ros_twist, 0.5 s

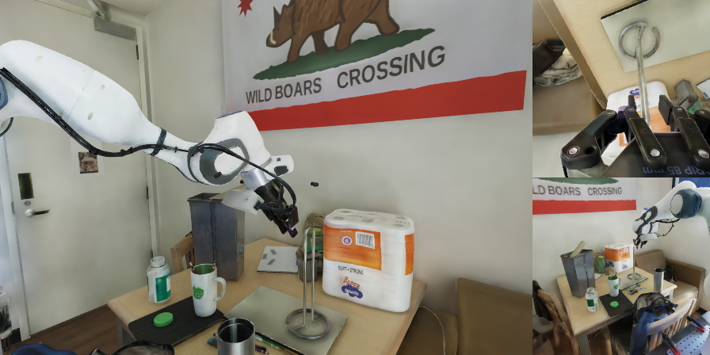R 777 -206 345, 46 -12 -88, 23 97 -1, 35. Camera 218 -619 569, 75 65 -11, 66 -75 -2

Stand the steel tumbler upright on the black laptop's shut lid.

twist: {linear: {x: -0.132, y: 0.005, z: -0.062}, angular: {x: 0.01, y: 0.04, z: 0.10}}
gripper: {position: 0.036}
